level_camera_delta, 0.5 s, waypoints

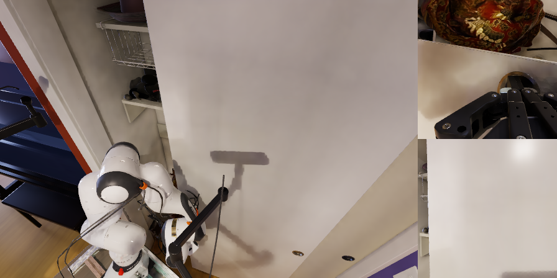R -118 1083 540, 4 60 80, 2 -80 60, 0. Camera 575, 0 66 75, 100 0 0

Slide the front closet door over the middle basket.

R486497509501497501499
